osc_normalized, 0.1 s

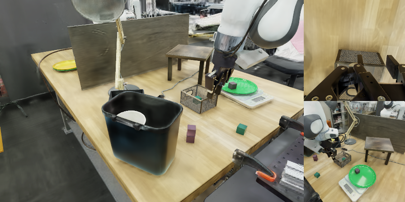R 402 1 93, 11 3 -99, -7 100 2, 42. Camera 24 560 428, 70 -52 -50, -60 -80 -2

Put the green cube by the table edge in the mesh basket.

[-0.134, 0.019, -0.010, -0.014, 0.085, 0.045, -0.06]
